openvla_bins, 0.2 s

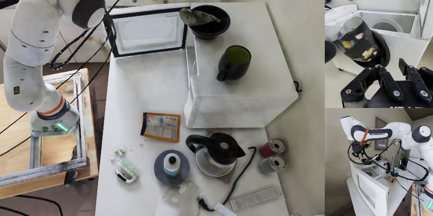R 146 -484 859, 38 69 61, 2 -67 75, 37. Camera 960, 0 -46 -89

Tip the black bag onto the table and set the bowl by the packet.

135 128 129 128 129 130 109
